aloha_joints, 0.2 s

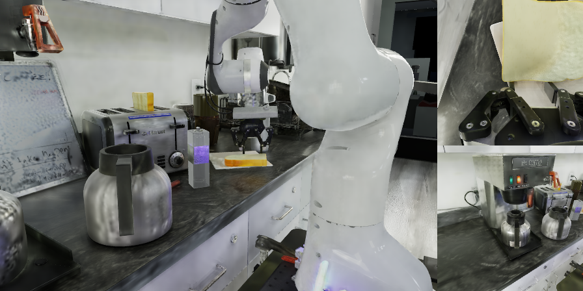R joints -10 31 -38 -118 25 142 -4, 399 -449 26, -1 -7 -100, 87 48 -5, 54. Camera -99 511 313, 54 -81 -23, -83 -55 0
[-0.168, 0.536, -0.670, -2.059, 0.437, 2.478, -0.069, 0.62]

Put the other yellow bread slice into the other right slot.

[-0.124, 0.520, -0.710, -2.094, 0.428, 2.495, 0.026, 0.61]
